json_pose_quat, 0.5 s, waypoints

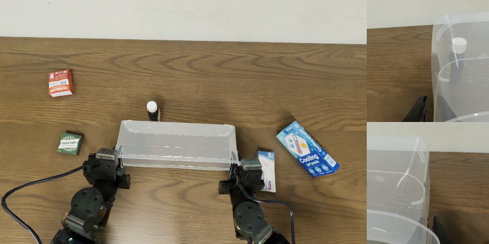R 292 -130 142, 97 6 -24, 6 -100 -1, 6. L 300 179 145, 95 -10 -29, -10 -99 -1, 6. Camera 160 4 765, 34 1 -94, 3 -100 0
{"right": {"position": [0.292, -0.130, 0.142], "rotation": [0.022, -0.786, -0.021, -0.617], "gripper": 0.006}, "left": {"position": [0.300, 0.179, 0.145], "rotation": [0.026, 0.803, -0.046, 0.593], "gripper": 0.006}}

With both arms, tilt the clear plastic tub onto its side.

{"right": {"position": [0.300, -0.135, 0.108], "rotation": [0.014, -0.784, -0.022, -0.620], "gripper": 0.000}, "left": {"position": [0.303, 0.177, 0.107], "rotation": [0.024, 0.802, -0.024, 0.596], "gripper": 0.000}}
